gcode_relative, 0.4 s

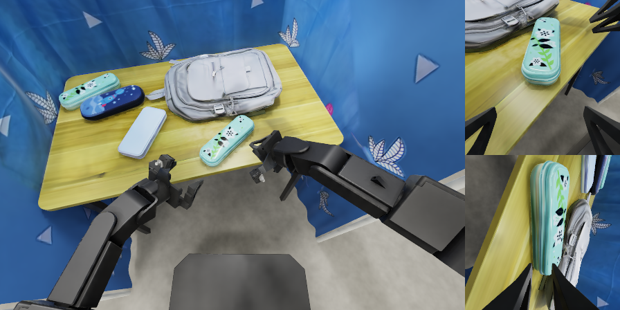R 546 -37 75, 53 62 -58, 37 44 81, 21. L 465 160 63, 71 -50 -50, -57 -82 1, 99. Base. Camera 217 24 599, 50 1 -87, 1 -100 -1

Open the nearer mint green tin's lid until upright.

T1 G91 G1 X0.0 Y0.0 Z0.0 A0.0 B0.0 C0.0 S22.0
M100 (base) 20.1 -2.4 -1.2
